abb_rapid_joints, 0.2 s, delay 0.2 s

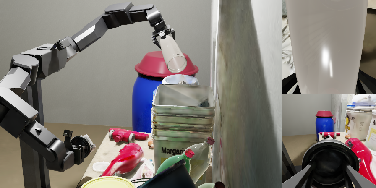R joints -72 72 109 -75 -16 53 -76, 327 -358 174, 7 99 -8, 100 -7 0, 51. L joints 128 -40 -120 65 85 -54 -78, 546 346 481, 38 26 -89, -87 -23 -44, 79. Camera 956 -1675 882, -25 91 -31, 96 27 0
T_ROB_R: MoveAbsJ [-72.1,72.4,109.3,-75.3,-15.7,53.0,-75.8], vmax, fine, tool0;
T_ROB_R: g_MoveTo 50.9;
T_ROB_L: MoveAbsJ [128.5,-40.0,-119.5,64.9,85.2,-53.7,-78.4], vmax, fine, tool0;
T_ROB_L: g_MoveTo 78.6;

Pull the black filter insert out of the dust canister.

T_ROB_R: g_MoveTo 92.2;
T_ROB_L: MoveAbsJ [129.3,-42.4,-119.4,68.2,85.1,-51.6,-77.4], vmax, fine, tool0;
T_ROB_L: g_MoveTo 37.7;
